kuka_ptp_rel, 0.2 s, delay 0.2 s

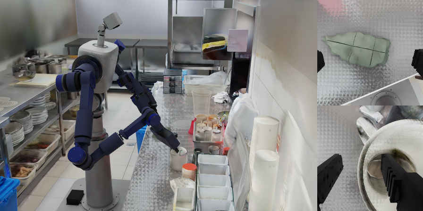R joints -71 45 88 -126 60 86 -9, 470 -340 85, 43 36 -83, 64 -77 0, 36. L joints 35 102 -9 -110 -12 112 -70, 328 -9 116, 50 -19 -84, -35 -94 0, 82. Camera 539 -1776 843, -10 93 -34, 99 10 0

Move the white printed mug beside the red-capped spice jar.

R: PTP_REL {A1 -0.06, A2 0.10, A3 -0.12, A4 0.12, A5 -0.14, A6 -0.13, A7 -0.11}
R: GRIP(0.0)
L: GRIP(81.9)
